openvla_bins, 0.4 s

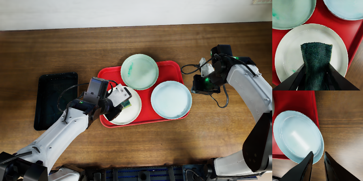R 249 -1 736, -20 29 94, 98 9 18, 20. L -70 61 737, 43 3 90, 60 74 -31, 33. Camera 790, -1 -36 -93

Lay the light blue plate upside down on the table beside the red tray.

125 125 134 128 110 122 58 128 128 128 128 128 128 61
